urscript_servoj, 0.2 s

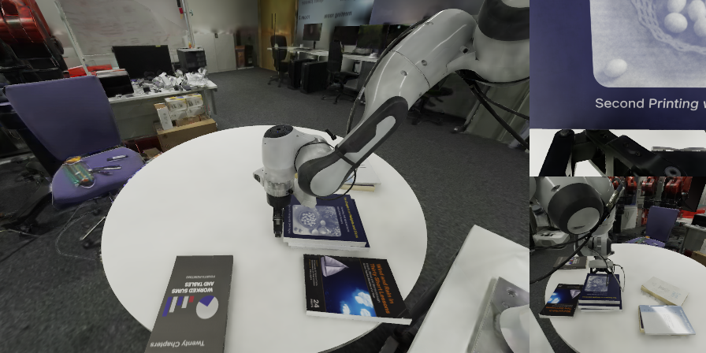R joints -32 54 46 -111 -60 138 6, 570 139 8, -1 -1 -100, -70 72 0, 87. Camera 228 464 562, 63 -50 -60, -64 -77 -3
servoj([-0.5552, 0.9461, 0.7955, -1.9351, -1.0473, 2.4033, 0.1080])
rq_move(1)

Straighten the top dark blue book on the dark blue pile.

servoj([-0.6120, 0.8840, 0.8028, -2.0389, -1.0454, 2.3843, 0.1015])
